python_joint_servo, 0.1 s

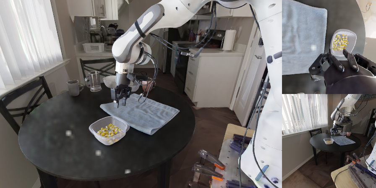R joints -8 25 9 -111 16 135 -12, 621 52 135, 0 25 -97, -3 97 25, 56. Camera 139 568 509, 51 -75 -41, -83 -56 0
arm.servo_j([-0.137, 0.444, 0.157, -1.938, 0.281, 2.362, -0.212])
arm.gripper.move(0.056)

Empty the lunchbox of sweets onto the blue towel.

arm.servo_j([-0.315, 0.465, 0.249, -2.025, 0.599, 2.406, -0.428])
